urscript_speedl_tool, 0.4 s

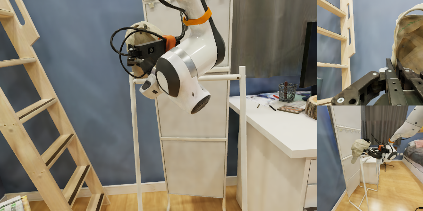R -94 6 751, -57 -42 70, 81 -14 57, 7. Camera 382, -2 28 96, 100 7 0

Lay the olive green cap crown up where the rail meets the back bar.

speedl(in_tool([0.010, 0.053, -0.118, -0.16, 0.44, -0.50]), a=5)
rq_move(254)
